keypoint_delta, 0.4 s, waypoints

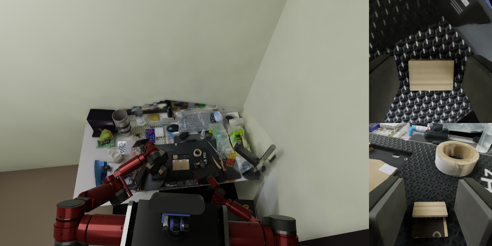R 126 1303 558, -38 44 82, 91 0 42, 39. L -120 1303 506, 17 98 -13, -59 0 -80, 51. Camera 1380, 2 83 56, 100 -2 0

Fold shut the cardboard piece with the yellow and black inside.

R496478507506517494497517491 L498500501502500504497500497
